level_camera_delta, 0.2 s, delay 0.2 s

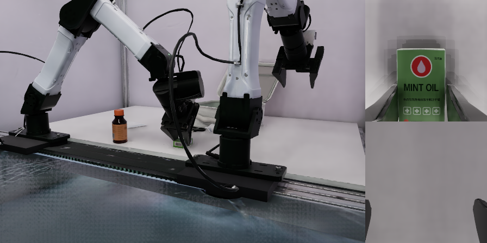R 365 56 945, 45 64 63, 81 0 -58, 77. L 1 216 845, 32 71 62, 88 2 -48, 33. Camera 237, 0 19 98, 100 0 0

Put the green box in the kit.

R500500500500500500501 L500485500500500500467
